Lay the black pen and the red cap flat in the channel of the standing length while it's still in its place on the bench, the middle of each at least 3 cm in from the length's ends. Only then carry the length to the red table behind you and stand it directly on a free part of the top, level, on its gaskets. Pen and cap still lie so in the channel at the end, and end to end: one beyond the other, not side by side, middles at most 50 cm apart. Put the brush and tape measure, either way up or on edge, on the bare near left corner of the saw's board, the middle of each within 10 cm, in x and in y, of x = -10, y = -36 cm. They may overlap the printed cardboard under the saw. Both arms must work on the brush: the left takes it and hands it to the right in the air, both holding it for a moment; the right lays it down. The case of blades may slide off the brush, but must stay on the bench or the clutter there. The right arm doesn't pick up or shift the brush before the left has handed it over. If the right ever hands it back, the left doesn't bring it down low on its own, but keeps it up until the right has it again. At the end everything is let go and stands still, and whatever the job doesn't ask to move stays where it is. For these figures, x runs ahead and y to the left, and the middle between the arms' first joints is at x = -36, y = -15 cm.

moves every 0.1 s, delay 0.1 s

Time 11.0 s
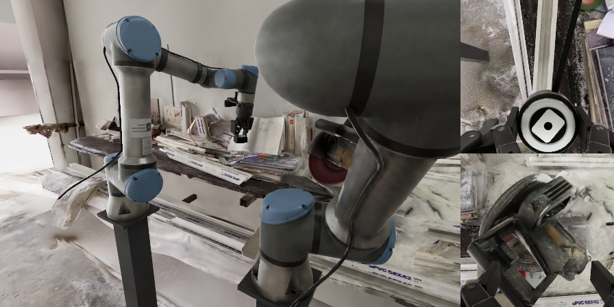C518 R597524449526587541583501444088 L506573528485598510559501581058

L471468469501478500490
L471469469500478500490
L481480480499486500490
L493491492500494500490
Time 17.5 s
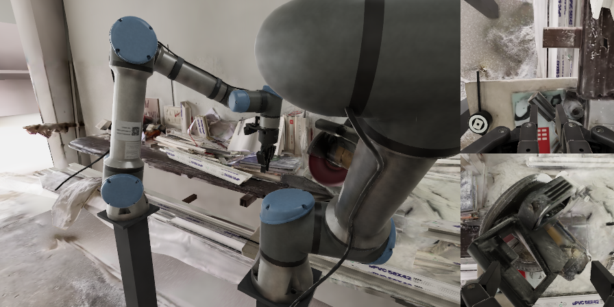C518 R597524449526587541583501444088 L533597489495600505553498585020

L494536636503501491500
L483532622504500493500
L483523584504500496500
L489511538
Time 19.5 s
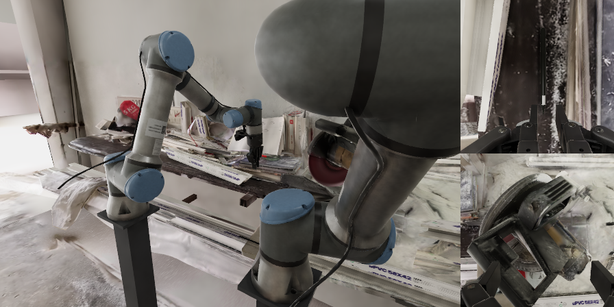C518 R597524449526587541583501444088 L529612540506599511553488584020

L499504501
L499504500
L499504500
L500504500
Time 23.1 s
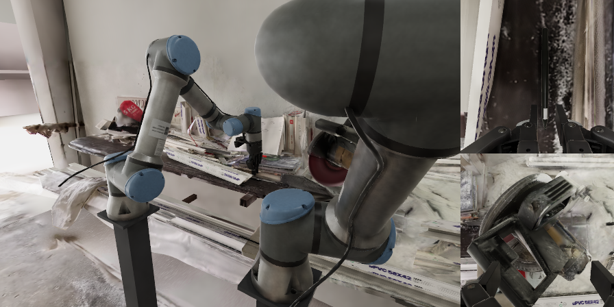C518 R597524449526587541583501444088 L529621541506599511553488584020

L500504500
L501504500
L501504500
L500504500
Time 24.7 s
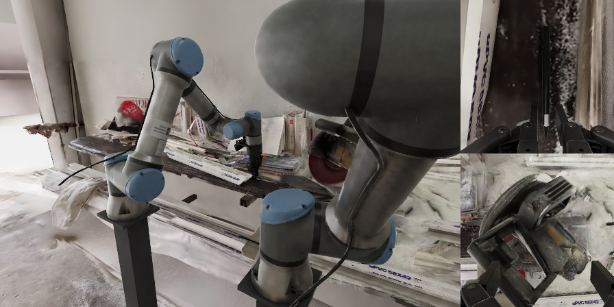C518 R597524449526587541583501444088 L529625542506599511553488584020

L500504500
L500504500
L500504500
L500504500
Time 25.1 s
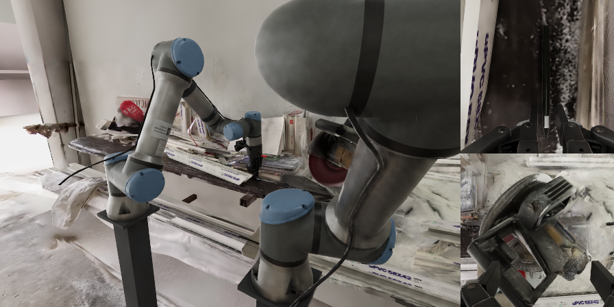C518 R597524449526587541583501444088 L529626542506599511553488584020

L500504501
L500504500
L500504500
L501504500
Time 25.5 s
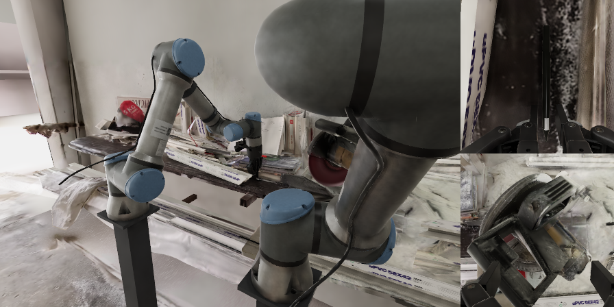C518 R597524449526587541583501444088 L529627542506599511553488584020

L501504500
L500504500
L501503501
L500504500
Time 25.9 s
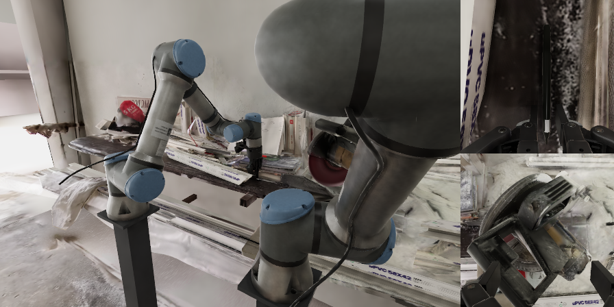C518 R597524449526587541583501444088 L529628542506599511553488584020

L500504500
L501504501
L500504500
L501504501
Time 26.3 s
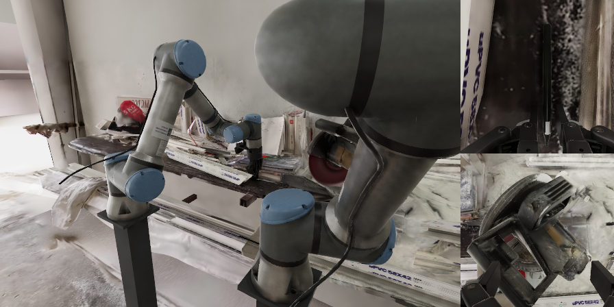C518 R597524449526587541583501444088 L529628542506599511553488584020

L500500500
L500500500
L498499499
hold
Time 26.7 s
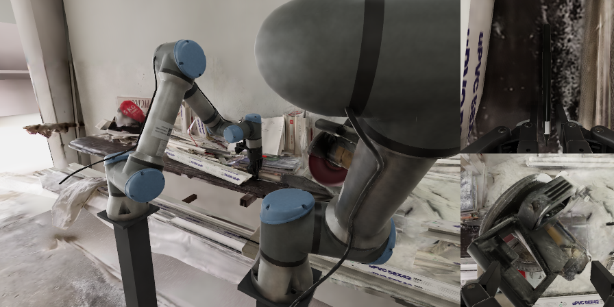C518 R597524449526587541583501444088 L529628542506599511553488584020

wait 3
L500500500500500500494
L500501500500500500494
L500501500500500500480
L500501500500500500485
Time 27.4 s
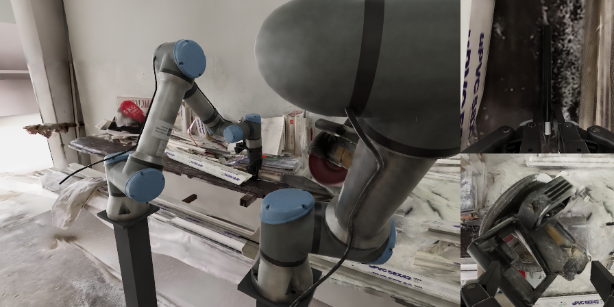C518 R597524449526587541583501444088 L529628542506599511553488584014

L500501500500500500486
L500501500500500500492
L500501499500500500492
L500501499500500500492
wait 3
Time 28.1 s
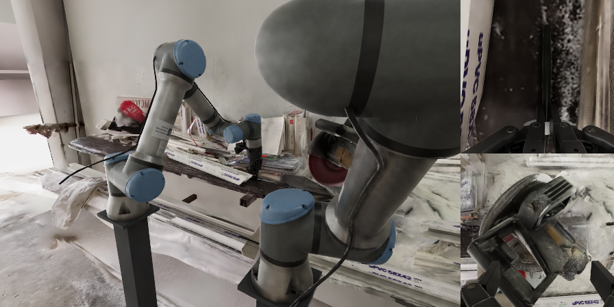C518 R597524449526587541583501444088 L529628542506599511553487584008

hold
L499483497
L498465496
L500448495500501500492
L503446497500503501492
L515447500500510503492
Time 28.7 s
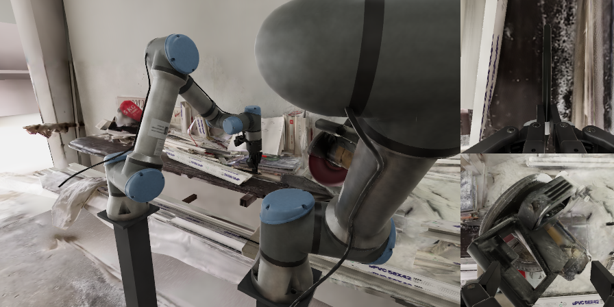C518 R597524449526587541583501444088 L529617540506599510553488584008

L526448504500516506492
L526464507501515505492
L518481508501511504492
L512493508501508503492
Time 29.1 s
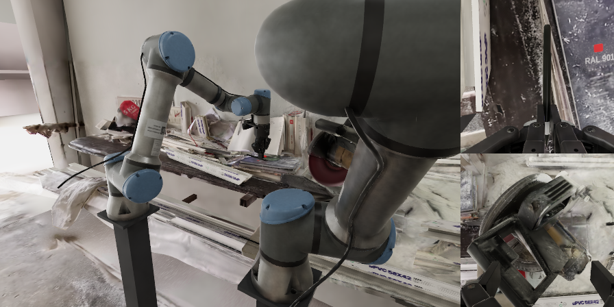C518 R597524449526587541583501444088 L536601542502600510567492574008

L513492509501508503492
L513492508502508503492
L509494506502505502492
L509496507502506502492
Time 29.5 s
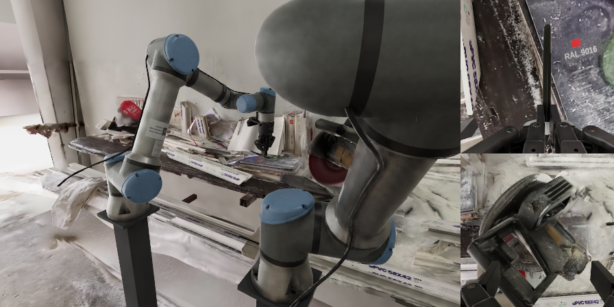C518 R597524449526587541583501444088 L540598545499599511574493567008

L509498509502506503492
L512498512502508503492
L512498512503508503492
L512498512503508503492
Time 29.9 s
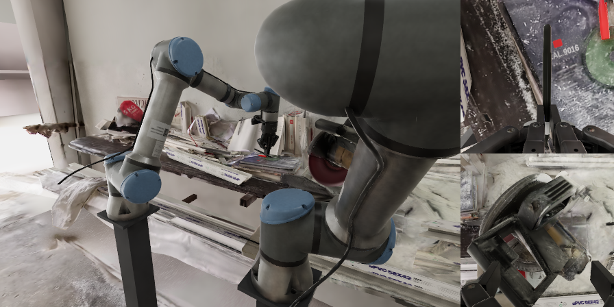C518 R597524449526587541583501444088 L544598549497599514580494560008

L512498512503508503492
L512498511502508503492
L511498510502507503492
L510498509502507503492
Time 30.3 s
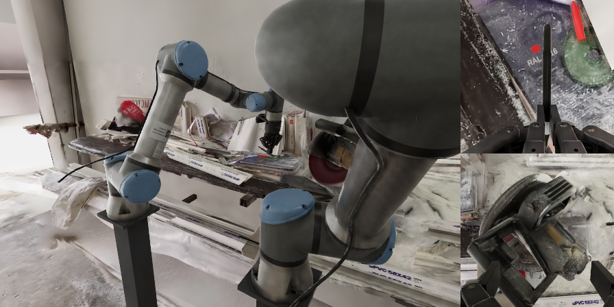C518 R597524449526587541583501444088 L547597552495598518585495552008

L508498509502506502492
L508499508502506502492
L506499506502504501492
L506499506502503501492
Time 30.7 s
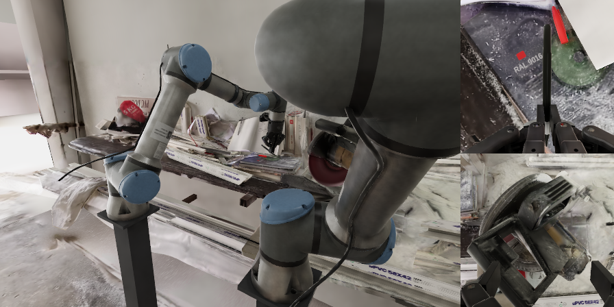C518 R597524449526587541583501444088 L551597556493598521589497545008

L505499506501503501492
L506499506501504502492
L506499505501504502492
L505498504501503501492
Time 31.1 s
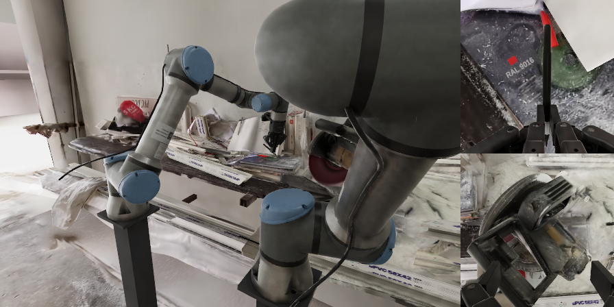C518 R597524449526587541583501444088 L552597558492597522591498541008

L505499504501502501492
L504499503501502501492
L504499503
L503499503501502500492
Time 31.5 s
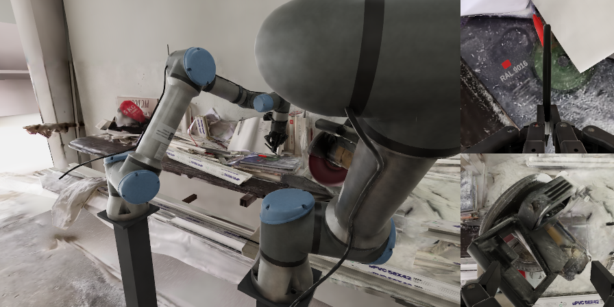C518 R597524449526587541583501444088 L553597559491597523592499539008

L503499503501502500492
L503499503
L502500502500502501492
L503499502
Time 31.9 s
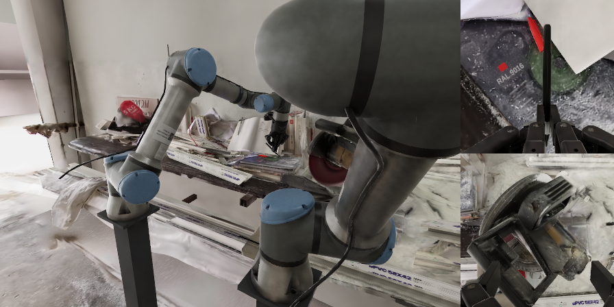C518 R597524449526587541583501444088 L554597560492597524593499537008

L503499502501502501492
L503499502
L503499502501502501492
L503499503
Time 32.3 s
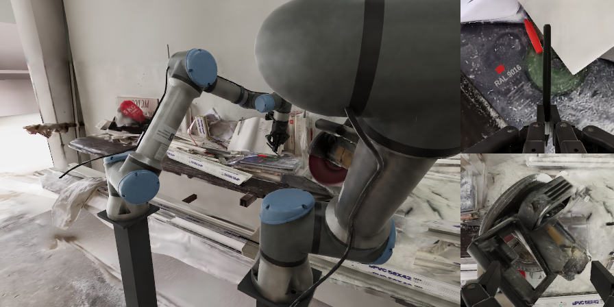C518 R597524449526587541583501444088 L555597560491596525593499536008

L502499502
L502499502500501500492
L502499502501502500492
L502499502
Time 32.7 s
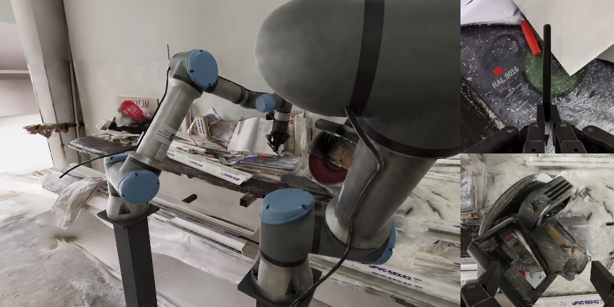C518 R597524449526587541583501444088 L556596561491596525594500534008

L502499502
hold
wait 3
L501505496495500499492
L502510492489500497492
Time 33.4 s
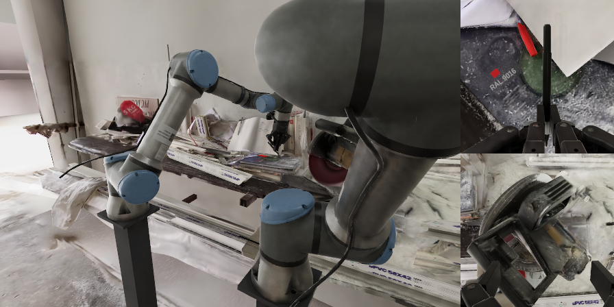C518 R597524449526587541583501444088 L556596561491596526594500533008

L503513490486500495492
L503513491486500495492
L503513491486500495492
L503514491486500496492
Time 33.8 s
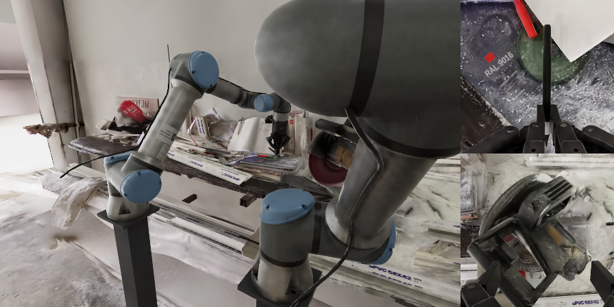C518 R597524449526587541583501444088 L557601558497599510594500533008

L503513493489500496492
L502515495492500497492
L500514497495500498492
L499512502
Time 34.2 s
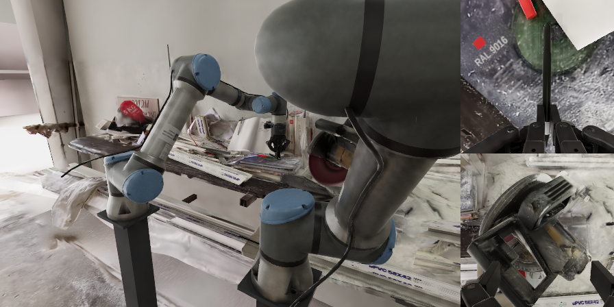C518 R597524449526587541583501444088 L558606555502600497594500533008

L497508507
L496505511
L496501513
L496500513
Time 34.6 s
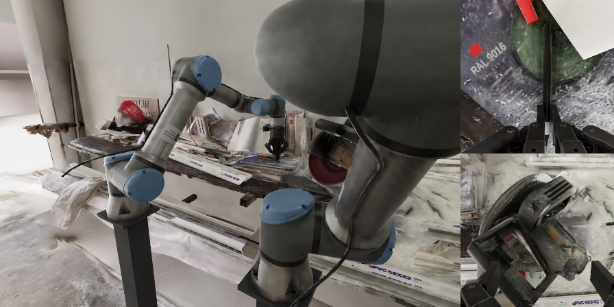C518 R597524449526587541583501444088 L557608558502600495594500533008

L495500513
L493499509
L491497505
L489497501
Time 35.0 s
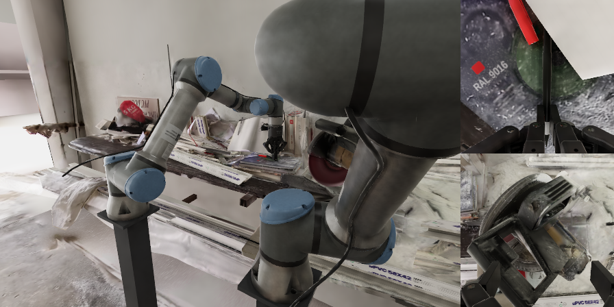C518 R597524449526587541583501444088 L555608561502600495594500533008

L488497501
L487498500
L487498499
L488498497
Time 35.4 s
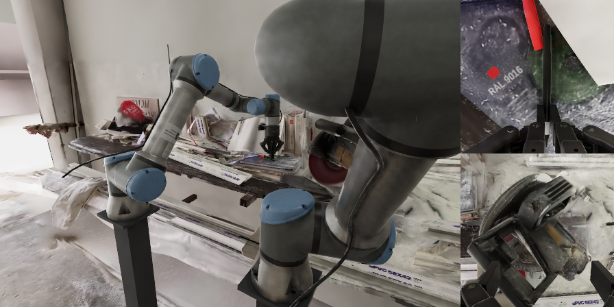C518 R597524449526587541583501444088 L551608561502600495594500533008

L488498497
L488498497
L488498498
L497498496
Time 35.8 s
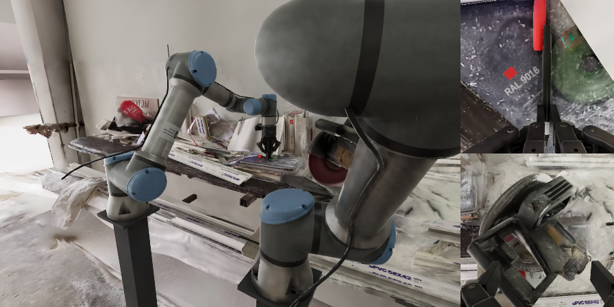C518 R597524449526587541583501444088 L547608560502600495594500533008

L505497493
L504477494501499500492
L496459497501498500492
L481447501502495501492
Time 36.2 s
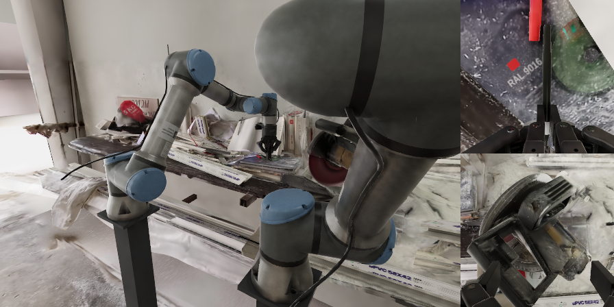C518 R597524449526587541583501444088 L547604558502600495594500533008

L472449503503492501492
L463454503503490501492
L460457502503489501492
L474473501502493501492
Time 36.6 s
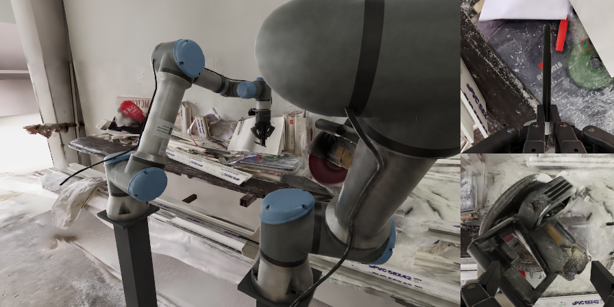C518 R597524449526587541583501444088 L535585559501600499590500544008

L488488500501497501492
hold
hold
hold
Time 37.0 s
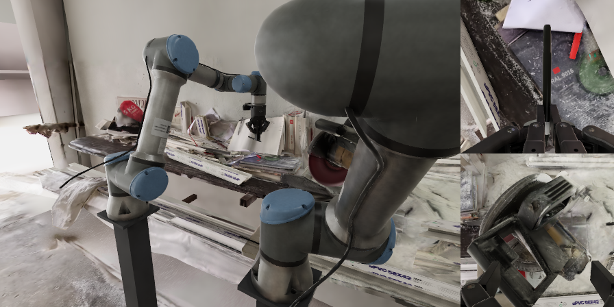C518 R597524449526587541583501444088 L532582559500600500589500546008

hold
L494501505
L476506519498497499492
L450513538495494499492
L424519552491491498492
L404523557489490497492
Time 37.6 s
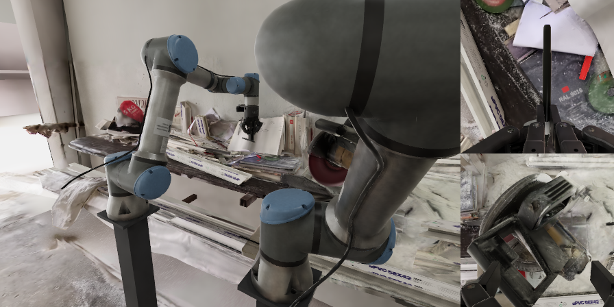C518 R597524449526587541583501444088 L517586570501600494586502551008

L390524554489489495492
L383524547490488493492
L384523537491487491492
L392520526492488490492
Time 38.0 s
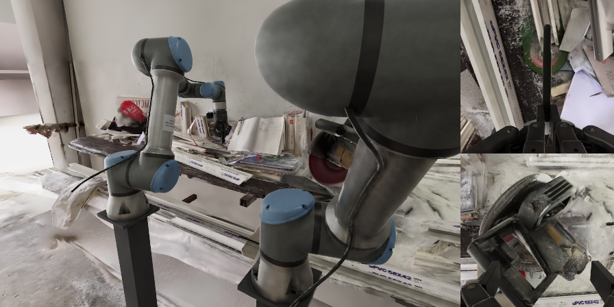C518 R597524449526587541583501444088 L481594586509598483579504561008

L407516515494489491492
L429512507496491493492
L456507503497494495492
L481503501499498498492
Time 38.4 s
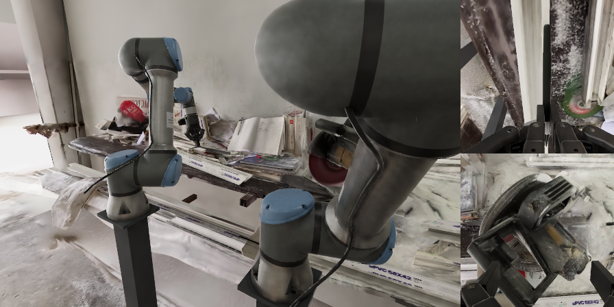C518 R597524449526587541583501444088 L450600592522595478570501571008

L495500500
hold
hold
hold
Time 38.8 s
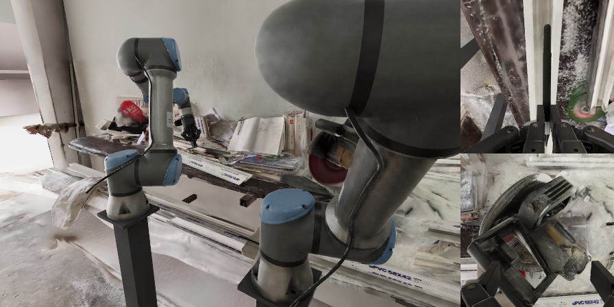C518 R597524449526587541583501444088 L447600592523595477570500572008

L500506499
L499512499
L499517499
L499517499
L499516499
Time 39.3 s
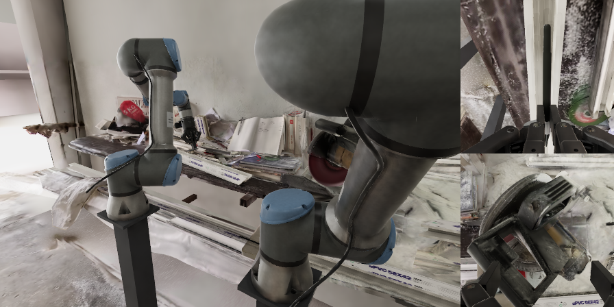C518 R597524449526587541583501444088 L447604591523595478570500572008

L499516500
L499516500
L500516500
L500516499
